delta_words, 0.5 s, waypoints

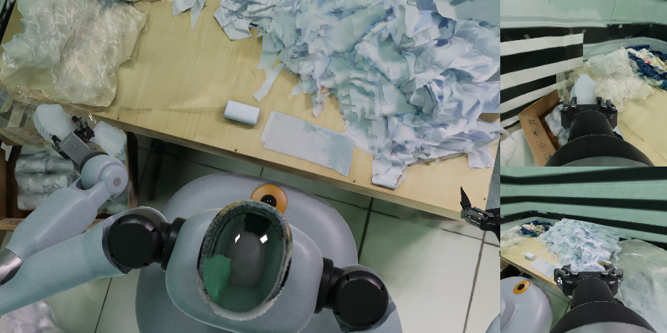R 501 1501 238, -12 57 81, 99 0 15, 102. L -457 1692 412, -50 67 55, 70 -6 71, 55. Camera 2115, 0 98 18, 100 0 0

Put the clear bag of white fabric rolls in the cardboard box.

L left 56 down 176 near 66 tipnear 10 ccw 23 tipright 9 close 40
